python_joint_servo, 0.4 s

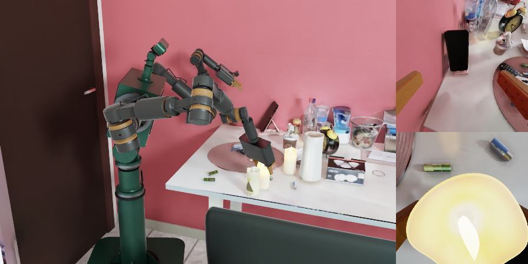R joints 33 62 139 99 81 -35 -139, 600 -244 86, 34 24 -91, 59 -81 0, 72. L joints -157 -95 117 -144 8 145 -20, 538 398 266, 78 0 -62, -1 -100 -2, 72. Base. Camera 372 -1814 812, -2 94 -34, 100 3 0
right.servo_j([0.573, 1.086, 2.430, 1.728, 1.421, -0.614, -2.430])
right.gripper.move(0.072)
left.servo_j([-2.744, -1.651, 2.049, -2.514, 0.139, 2.524, -0.343])
left.gripper.move(0.072)
base.move(0.000, 0.000, 0.000)

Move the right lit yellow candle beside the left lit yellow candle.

right.servo_j([0.572, 1.086, 2.425, 1.730, 1.415, -0.609, -2.423])
right.gripper.move(0.066)
